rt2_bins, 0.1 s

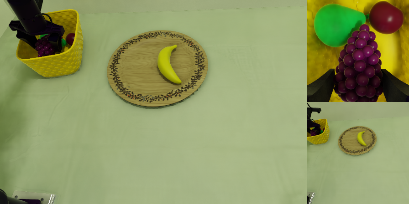R 462 66 76, 7 13 -99, -7 -99 -14, 65. Camera -31 -333 511, 54 12 -83, 5 -99 -11

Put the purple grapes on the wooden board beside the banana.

0 132 127 142 130 120 128 193
